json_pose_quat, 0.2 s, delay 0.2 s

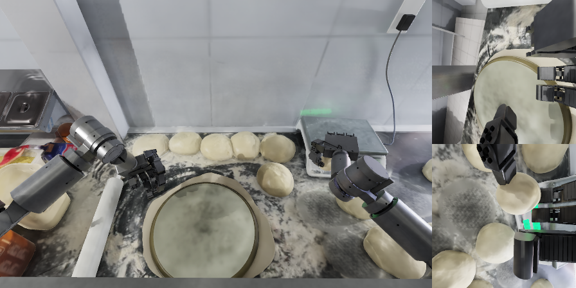R 556 -408 187, 0 0 -100, -58 82 0, 39, tips -59 -69 134, -72 -120 139, -45 -132 134, -6 -90 64. L 443 222 156, -60 -60 -52, 23 50 -84, 47, tips -57 82 129, -64 133 124, -42 161 129, -11 105 31. Base. Camera 59 0 803, 69 1 -73, 1 -100 -1
{"right": {"position": [0.556, -0.408, 0.187], "rotation": [0.000, -0.302, 0.953, 0.001], "gripper": 0.039, "thumb": [-0.059, -0.069, 0.134], "index": [-0.072, -0.120, 0.139], "middle": [-0.045, -0.132, 0.134], "ring": [-0.006, -0.090, 0.064]}, "left": {"position": [0.443, 0.222, 0.156], "rotation": [0.229, -0.258, -0.834, 0.430], "gripper": 0.047, "thumb": [-0.057, 0.082, 0.129], "index": [-0.064, 0.133, 0.124], "middle": [-0.042, 0.161, 0.129], "ring": [-0.011, 0.105, 0.031]}, "base": [0.000, 0.000, 0.000]}

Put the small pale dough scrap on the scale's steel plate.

{"right": {"position": [0.603, -0.423, 0.186], "rotation": [0.013, -0.317, 0.948, -0.024], "gripper": 0.034, "index": [-0.072, -0.121, 0.139]}, "left": {"gripper": 0.050, "index": [-0.064, 0.133, 0.123]}, "base": [0.000, 0.000, 0.001]}
